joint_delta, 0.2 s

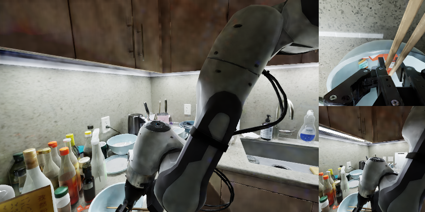R joints 24 23 5 -132 -17 176 17, 521 326 63, 30 18 -94, -51 86 0, 23. Camera 150 444 488, 80 -57 -17, -59 -81 -3

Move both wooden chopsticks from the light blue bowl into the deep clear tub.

R500500500500500500500478
